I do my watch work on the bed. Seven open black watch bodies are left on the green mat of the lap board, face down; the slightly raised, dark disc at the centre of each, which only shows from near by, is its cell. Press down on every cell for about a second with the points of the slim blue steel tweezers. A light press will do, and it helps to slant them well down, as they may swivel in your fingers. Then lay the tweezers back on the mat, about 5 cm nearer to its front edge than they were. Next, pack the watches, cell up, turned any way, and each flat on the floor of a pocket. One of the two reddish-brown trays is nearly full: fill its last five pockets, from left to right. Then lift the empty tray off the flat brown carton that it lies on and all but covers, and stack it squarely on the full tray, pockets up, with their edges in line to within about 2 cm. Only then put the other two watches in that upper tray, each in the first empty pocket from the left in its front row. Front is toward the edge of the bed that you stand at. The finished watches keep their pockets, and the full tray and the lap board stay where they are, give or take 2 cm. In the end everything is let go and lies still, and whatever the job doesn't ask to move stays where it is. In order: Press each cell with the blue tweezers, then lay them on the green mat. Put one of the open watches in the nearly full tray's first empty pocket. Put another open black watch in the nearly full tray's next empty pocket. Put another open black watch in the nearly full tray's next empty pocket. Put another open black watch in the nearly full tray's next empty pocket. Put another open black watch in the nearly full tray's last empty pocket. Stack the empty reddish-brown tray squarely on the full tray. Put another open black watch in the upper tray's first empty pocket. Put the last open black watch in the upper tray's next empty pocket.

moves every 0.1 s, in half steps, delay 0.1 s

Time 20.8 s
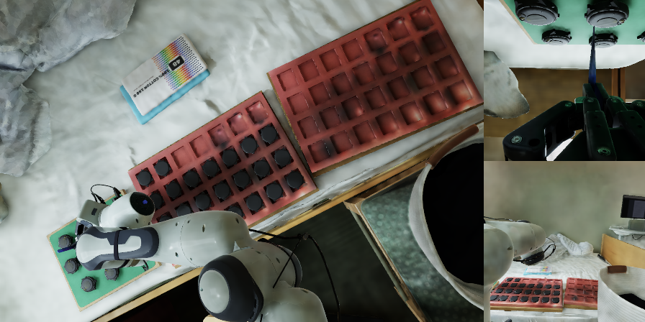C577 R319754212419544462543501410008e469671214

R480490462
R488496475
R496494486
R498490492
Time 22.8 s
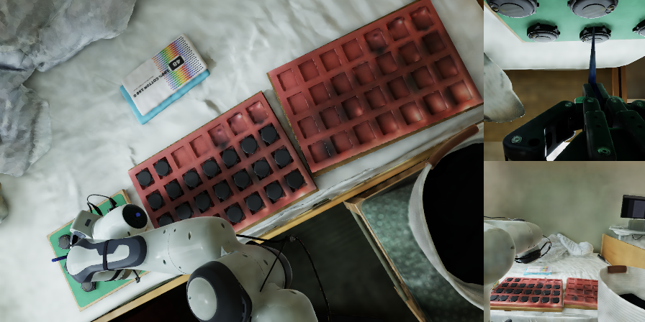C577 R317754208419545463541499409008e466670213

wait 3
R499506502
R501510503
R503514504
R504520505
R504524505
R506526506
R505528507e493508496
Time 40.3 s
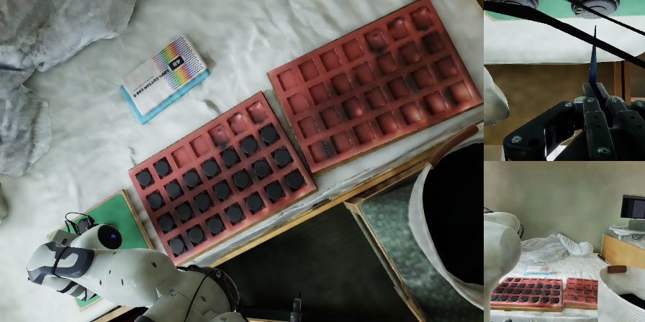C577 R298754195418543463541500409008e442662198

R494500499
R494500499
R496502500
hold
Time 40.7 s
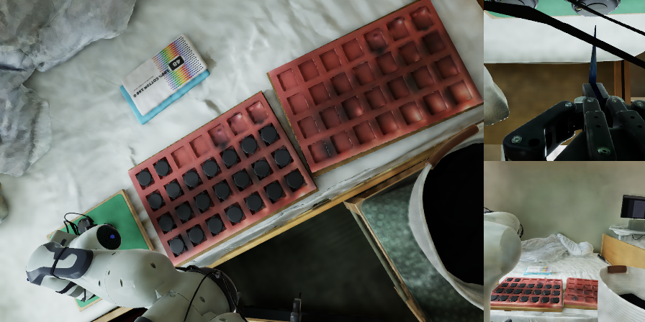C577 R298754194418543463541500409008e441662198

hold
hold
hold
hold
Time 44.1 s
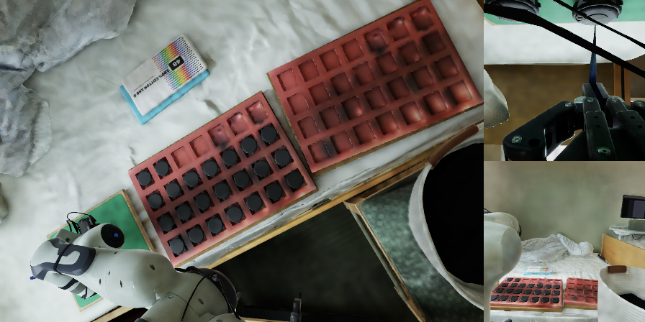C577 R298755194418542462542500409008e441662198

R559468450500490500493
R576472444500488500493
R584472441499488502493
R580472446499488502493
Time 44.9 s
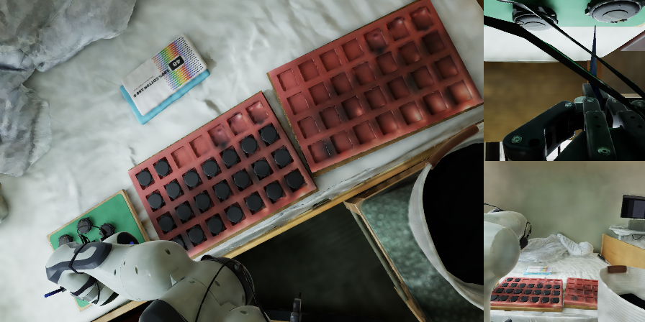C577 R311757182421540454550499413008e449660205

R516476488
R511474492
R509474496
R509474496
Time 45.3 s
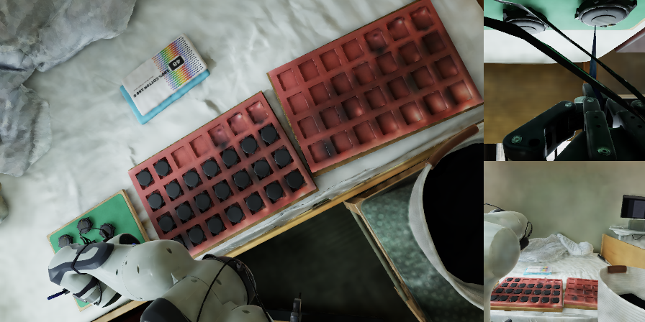C577 R312757181421540454550499414008e450659205

R508478498
R507486499
R505494498
hold
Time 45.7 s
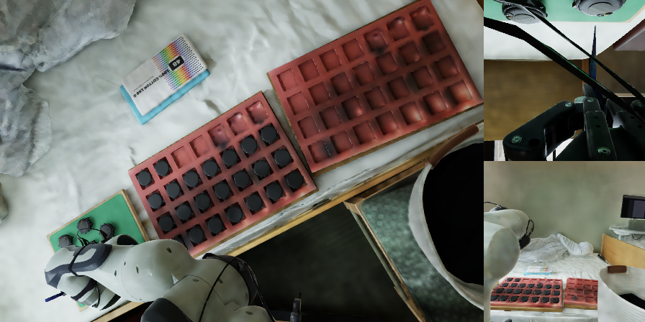C577 R313754181421541454551500414008e451657206

hold
R496504500
R495502502
R495502502
R495502502
R495502502
R495502502
R495502502
R495508502
R496512503
R499518502
R499522502
R502526501
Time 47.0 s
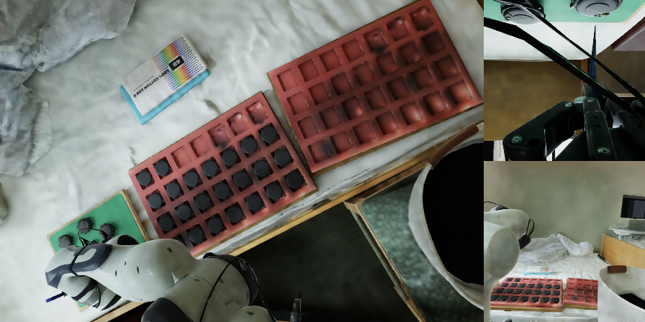C577 R314754180422541453551500414008e452657206

R502528501
R502528501
R501528503
R501524503
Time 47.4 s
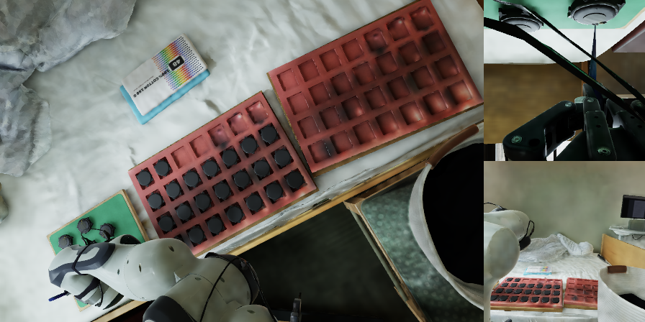C577 R315757180422541454550498414008e452658206

R499518502
R499514502
R497512501
R497510501
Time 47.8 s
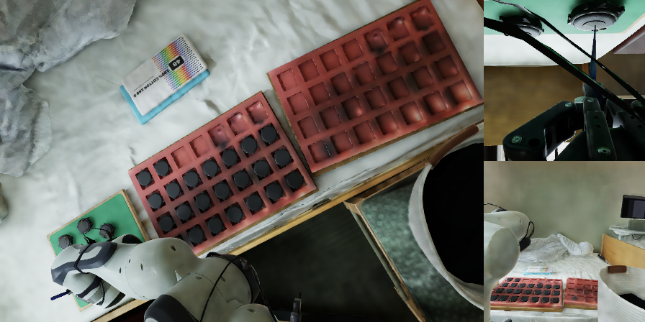C577 R315758181421541454550498413008e452659206

R498510499
R499508497
R498508499
R498508499
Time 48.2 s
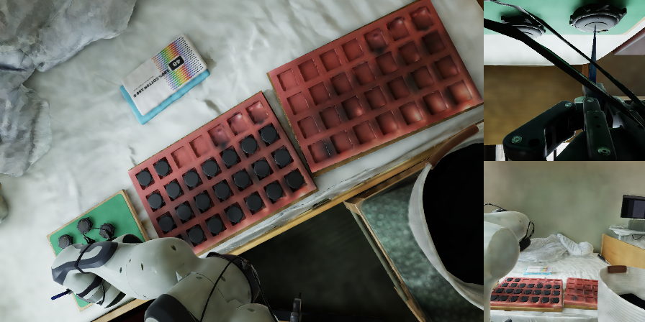C577 R315758181421541454550500414007e452660206

R498508499
R499508497
R499508497
R501506498
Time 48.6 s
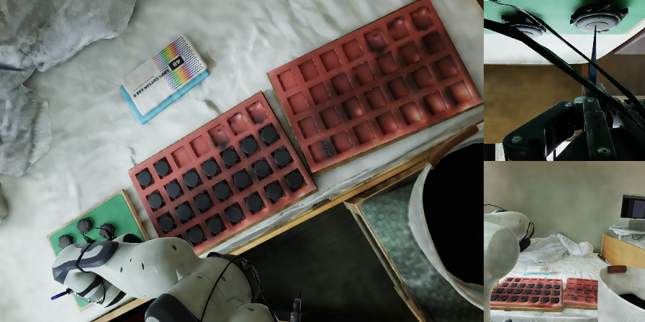C577 R314758181421540454551500414008e452660206

R501506498
R501506498
R501506498
R501506498
R503506499
R503506499
R501496498
R497486496
R496474495
R494460494
R501454498
R511450501500500500493
R531454515499498502493
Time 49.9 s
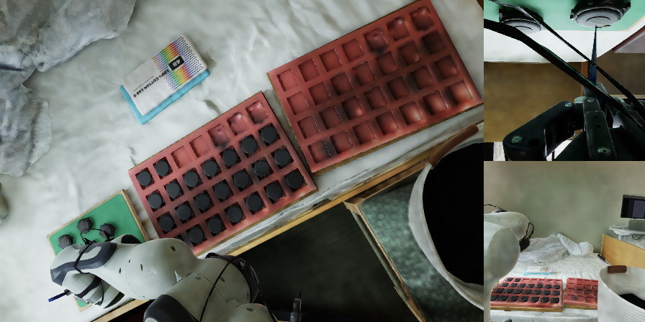C577 R313757180421540453551500414008e452660206

R552458522
R575462530496496503493
R594462533495494504493
R601462532494494503493
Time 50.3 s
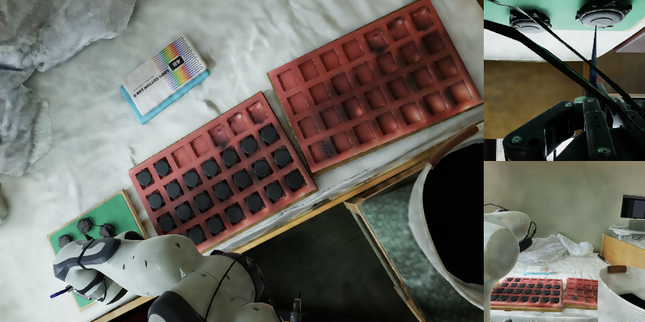C577 R318756185420538454551501414008e456659209

R603462529495492504493
R592466519496492503493e583460536
R579468509497492501493e571464529
R558476498497492501493
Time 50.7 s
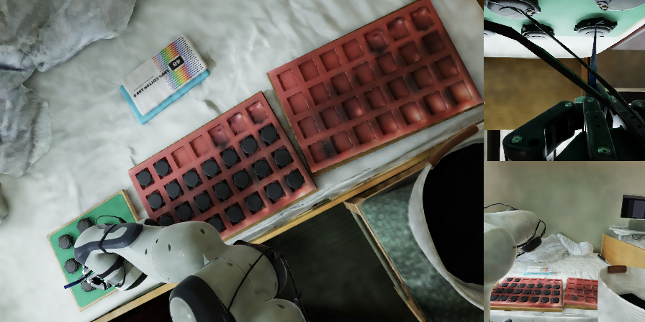C577 R329756191420536452551501414008e464658213

R542482491496494500493
R528480486496496498493
R519478485
R516474488
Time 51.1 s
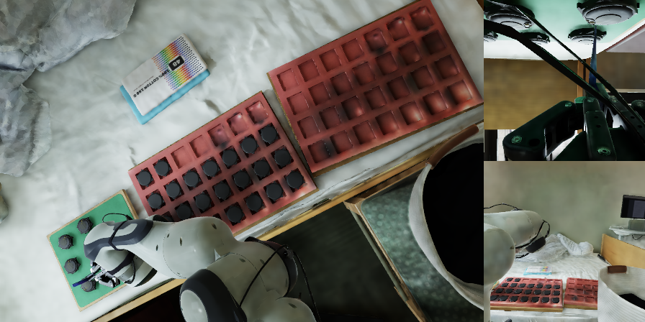C577 R332757191420536451553501415008e468658215

R514474492
R515474493
R515474493
R515472494
R513474498
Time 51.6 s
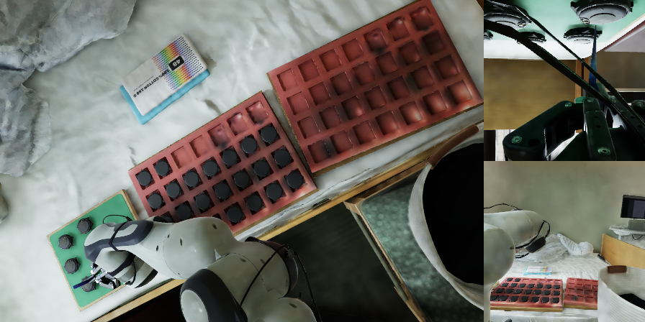C577 R333757189421535451553501415008e469657215

R509480500
R506488501
R503496499
hold
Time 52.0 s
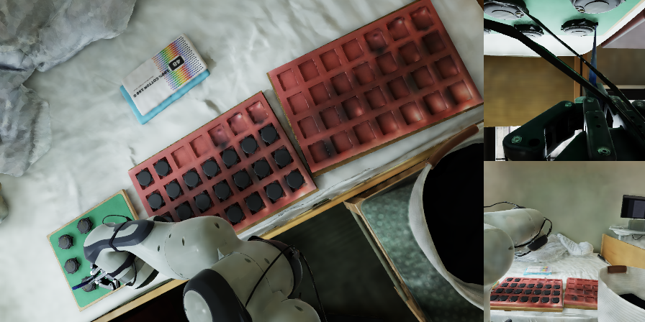C577 R334754190421536450553500415008e470655216

R496504498
R496506500
R495504502
R495504502
R495504502
R495504502
R495504502
R495504502
R496510503
R497514505
R499518506
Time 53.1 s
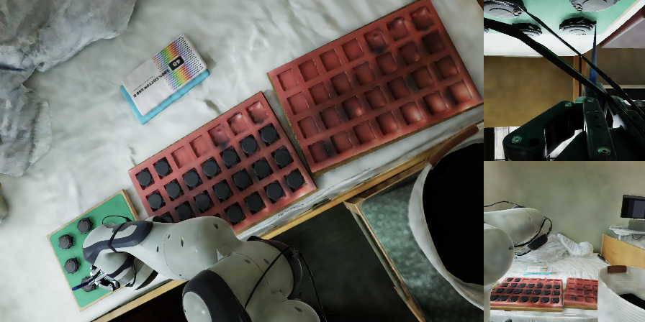C577 R334754189421536450554500416008e470655216

R502520505
R502520505
R501520503
R500520504
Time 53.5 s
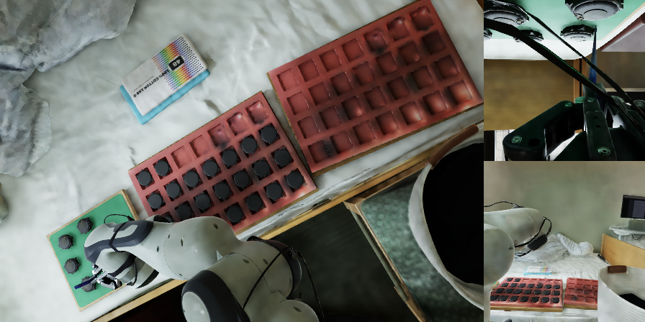C577 R335756190421537450553500415008e470655215

R500520504
R500520504e507530504
R501518503e507530504
R499514502
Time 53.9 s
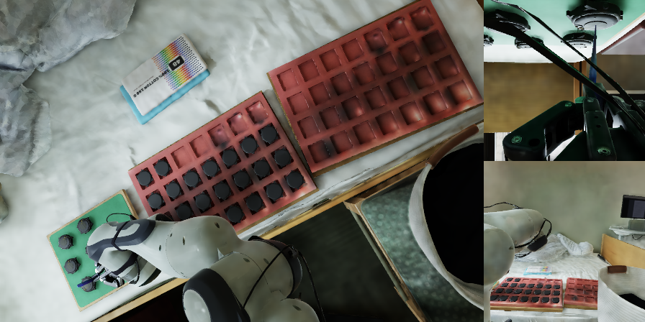C577 R335758191422537450554500416008e470657215

R499512502
R499512502
R499512502
R499512502
R499510502
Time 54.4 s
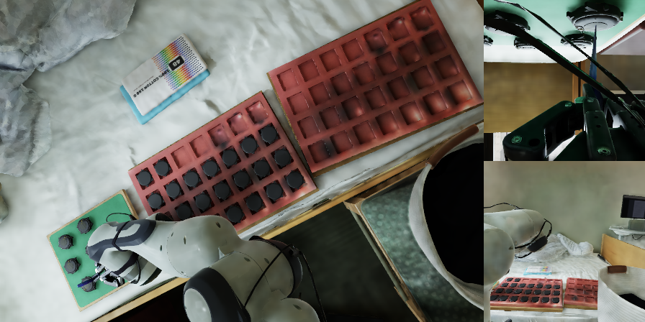C577 R335758191422537450554500416008e470657216

R499510502
R497510501
R498510499
R498510499
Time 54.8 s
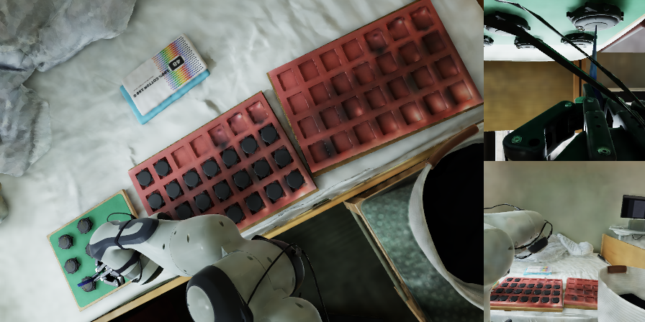C577 R335758191421536450554499416008e471658216

R498510499
R500510500
R500510500
R496500498
R495490497
R491474495
R488458493504502497493
R490450492507502492493
R497448494509504484493
R507450495512504477493
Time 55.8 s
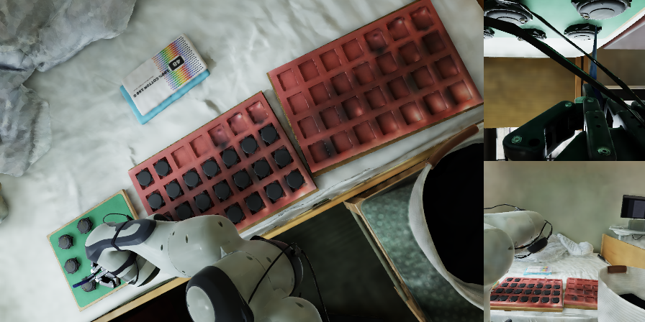C577 R332754191421536451553500415008e470656215

R516452495516506470493
R523454496521506466493
R525454496523506462493
R527456496523506462493
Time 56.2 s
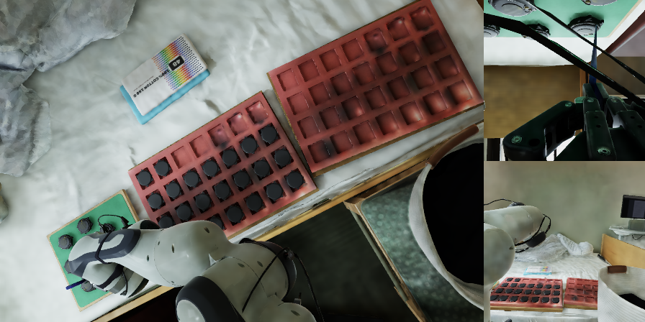C577 R332750191424547456550499413008e467648213

R528460499522506464493
R530470503519506469493
R532476504514506474493
R533482507511504481493
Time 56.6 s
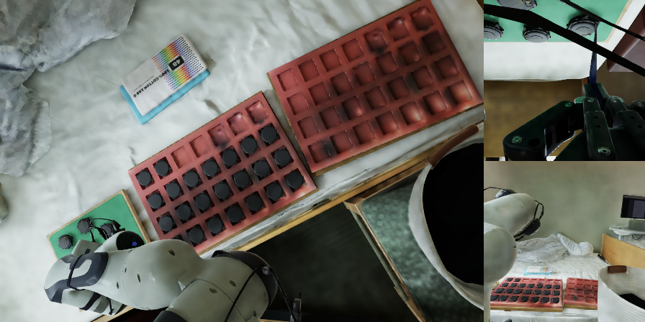C577 R332746190429559461548500413008e462637209

R531488506509504484493
R528490506507504488493
R526492503505504491493
R524490502505504491493
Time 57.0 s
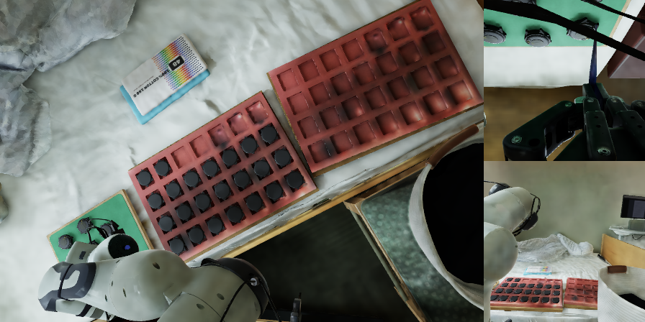C577 R333746191431562462548500412008e460633207

R522490501504504493493
R520488502506502494493
R511486504506500497493
R505488503
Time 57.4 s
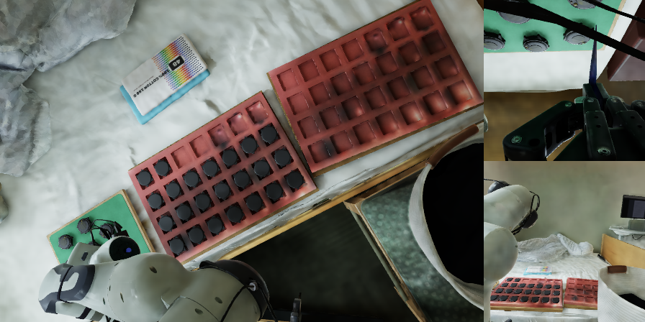C577 R336745191432564464546499411008e460630206

R501492503
hold
R497504501
R497506501
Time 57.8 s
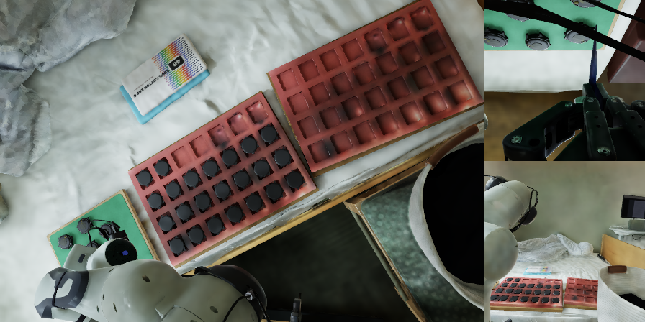C577 R336744191433565465547501412008e460627204

R497506501
R496504500
R495502497
R495502497
R495502497
R495502497
R494502499
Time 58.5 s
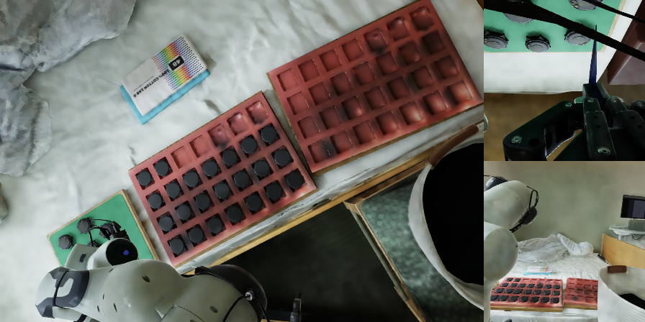C577 R337745191433566465547500412008e460628204

R494500499
R493498501
R494496503
R494496503e500502500
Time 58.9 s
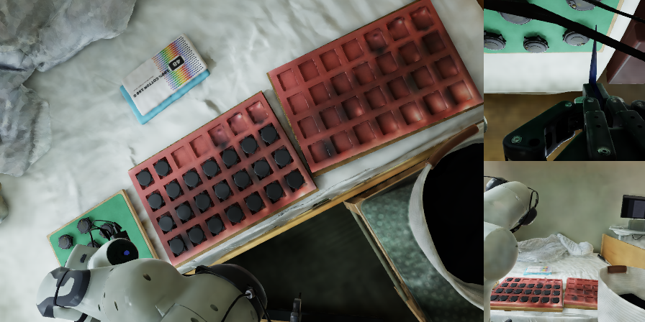C577 R336745190433565464547500412008e460628205

R495500504498500499493e500502500
R498502504496502498493e498502499
R497506501493504496493e495502497
R498510499489506492493e491500495
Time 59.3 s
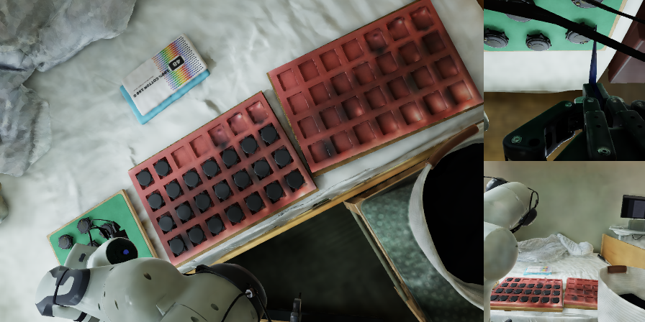C577 R336745191433565465546500411008e460629205

R498512499485508490493e488500493
R496516498483508486493e484498491
R496518498482508483493e482498488
R496520498478510481493e478498486
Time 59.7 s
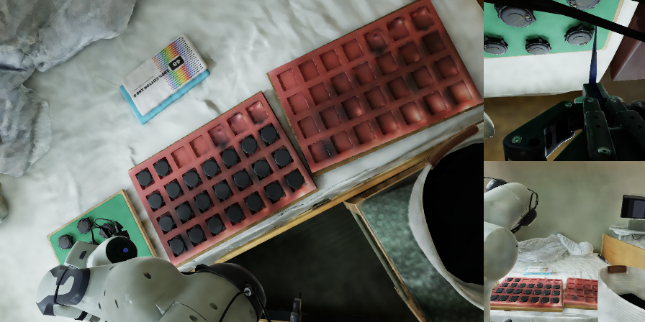C577 R335746191434565463542492410008e459630205

R496522498477512479493e476498485
R498524499477512476493e475496484
R500526500476514473493e476496482
R503526499475514470493e474496481
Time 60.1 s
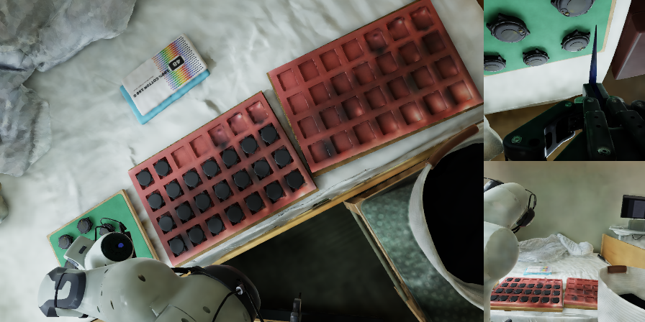C577 R334749191437567461535480409008e456630203

R506528501476516469493e472494480
R509528500475518466493e473494478
R512528502476518464493e471494477
R514528503476520460493e472492476
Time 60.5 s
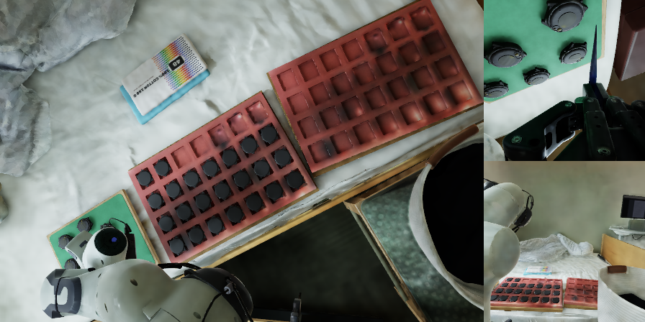C577 R334753191442570458524465409008e453631202

R518528505477520458493e472492476
R521528507481522455493e471490473
R525528509482524454493e471488473
R528526511483526452493e472488471
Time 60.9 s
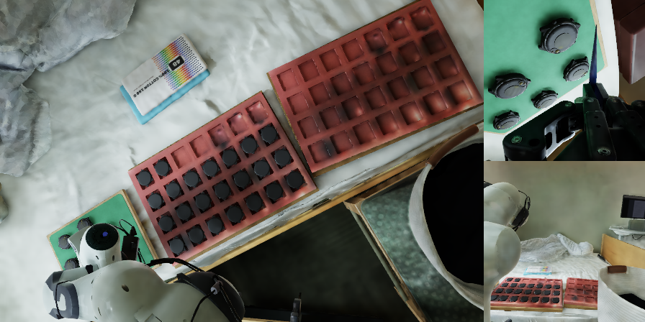C577 R335758192451575456507453412008e449632199

R533526515487526449493e472486471
R535524519489528449493e475486470
R538520523492530448493e475484470
R541518525495532447493e476482469
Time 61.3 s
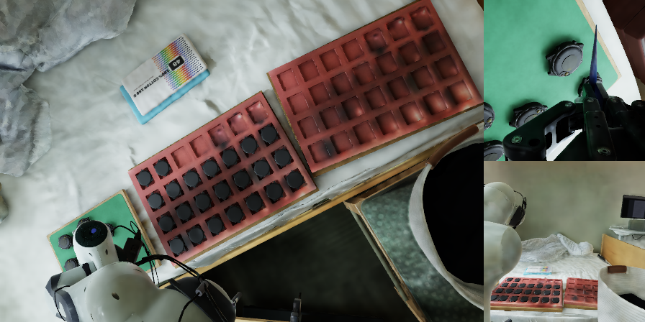C577 R338763194461581456485447416008e446633197

R544516528497532446493e476480469
R546514532500534445493e478480470
R547510535504536447493e478480470
R550508538507536449493e480480471
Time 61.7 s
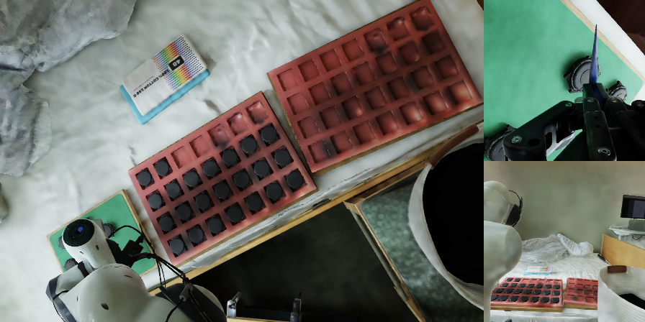C577 R341767197473587460461452422008e443633194

R551506539509536450493e482480470
R550502541511536451493e481480472
R549500543514536453493e483482473
R549496545517536457493e485482473
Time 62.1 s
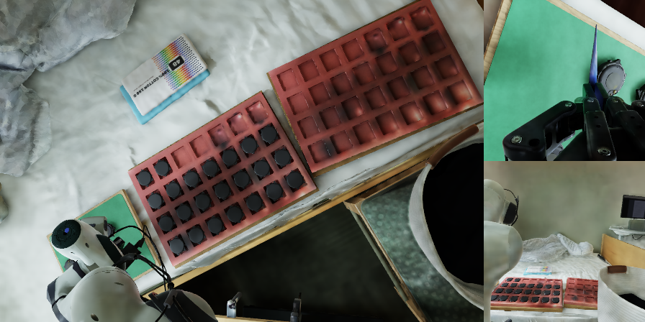C577 R346769203485593467440464429008e440633191

R548494546518536459493e487482474
R546492546518536462493e487482474
R544490545517534464493e488482475
R543488542518532467493e489482478
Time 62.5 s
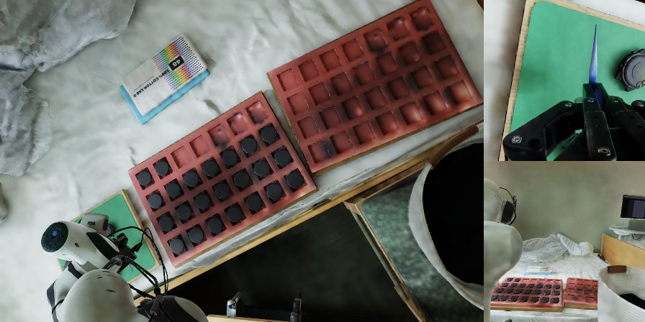C577 R349770208494597475425479437008e438633189

R542486539518530471493e491482479
R540484535517526473493e493482480
R539484533516524475493e493482483
R535482528514520478493e495484484
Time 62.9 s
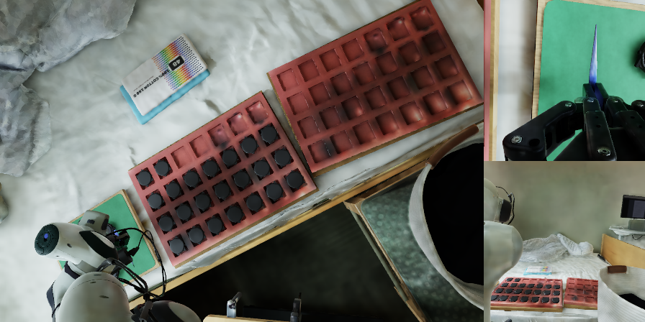C577 R352770213500598481417490446008e437633187

R532484524512518482493e496484486
R529484518509514484493e498484487
R529486514508510486493e499484490
R526486510507506488493
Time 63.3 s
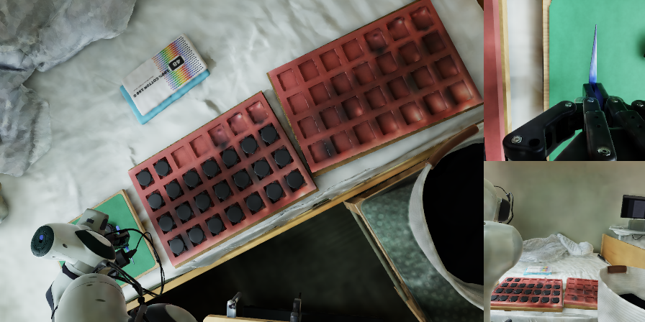C577 R352770215503599484413494450008e436633186

R527486508507506488493
R526486507506506489493
R526486507504506489493
R522486505505504491493
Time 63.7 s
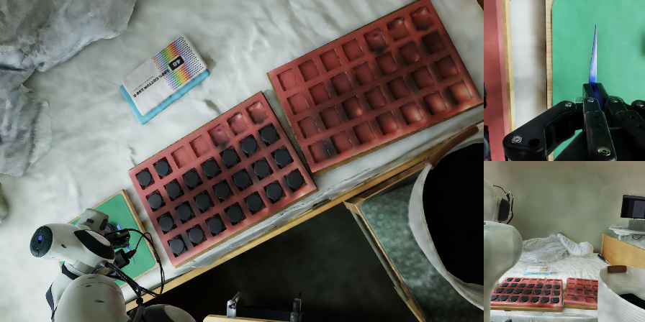C577 R354770216505599485413497451008e436632186

R517488502503502495493
R512494500
R509500496
R507502495
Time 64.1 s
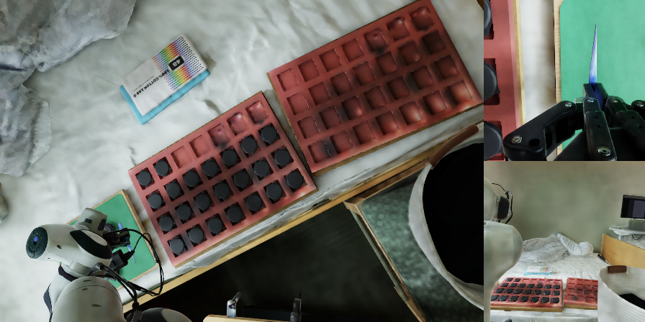C577 R355768216507599487412500452008e436631185

R504504497
hold
hold
R495500502
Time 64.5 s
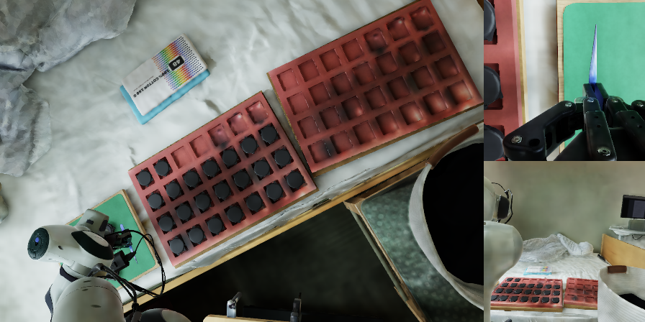C577 R356768216508599487412500452008e436630185

R495500502
R495500502
R495500502
R496502500
R497502501
R497502501
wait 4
R500512500
R498520499
R498532499
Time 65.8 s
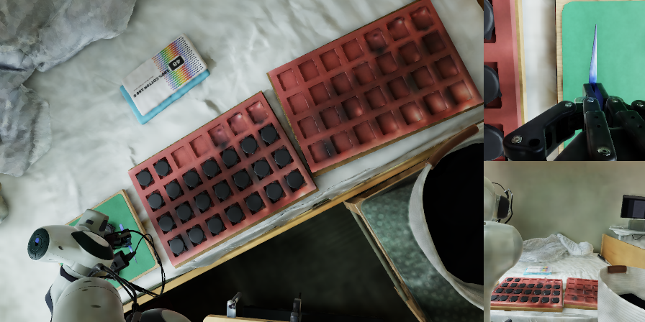C577 R356768216507599487412500452008e436631185

R497544501
R496548503
R495546504
R492538507
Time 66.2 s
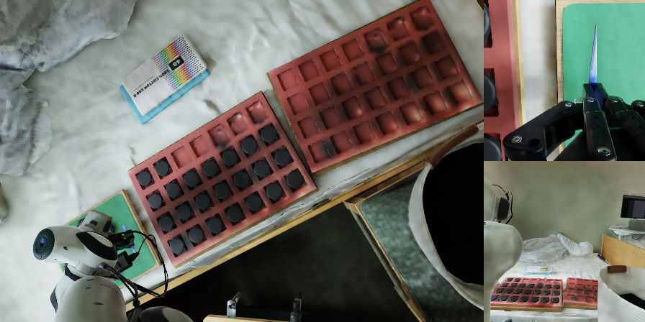C577 R357773215507599486412500452008e436632185

R490530510
R487526511
R487524511
R487522511
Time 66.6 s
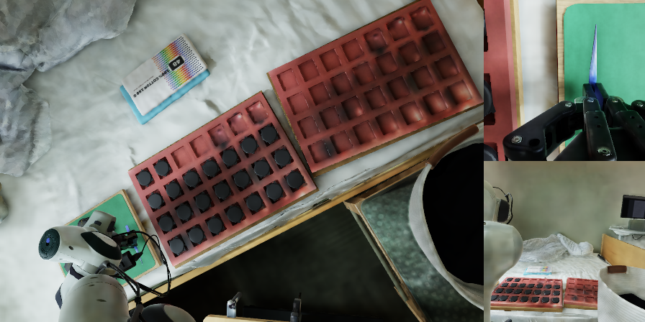C577 R357775214507599486412500452008e435634186

R487518511
R487516511
R487514511
R488514509
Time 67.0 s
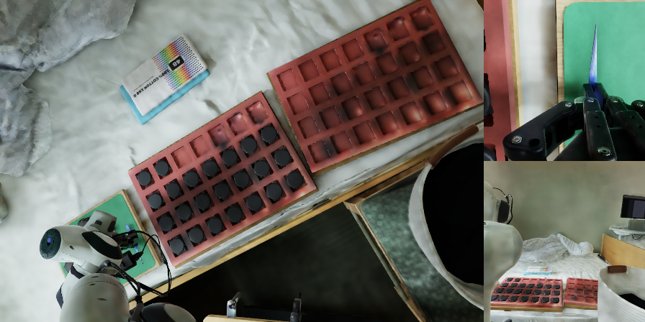C577 R357776215507599486412499452008e435635186

R491514509
R494512506
R496506503
hold
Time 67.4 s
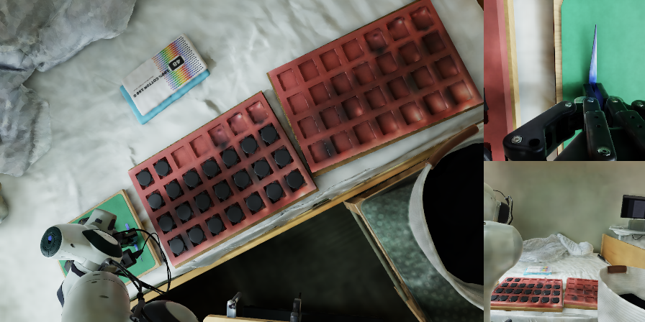C577 R356777216506599487412499453008e434637186

hold
hold
R504500497
R504500497
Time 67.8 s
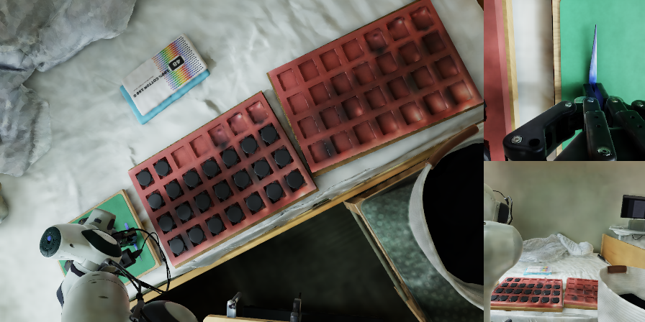C577 R355777216507599487412500452008e434637186

R504500497
R504500497
R504500497
R504500497
R504500497
R504500497499500497519
R504500497499500497519
R502500496499500497518
